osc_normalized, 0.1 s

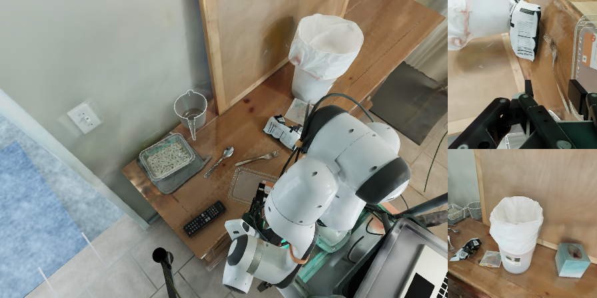R 187 148 99, 51 -82 -25, -10 24 -97, 44. Camera 9 447 1073, 36 -28 -89, -64 -76 -2

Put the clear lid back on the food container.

[-0.023, 0.032, -0.021, -0.004, -0.003, -0.001, 0.24]
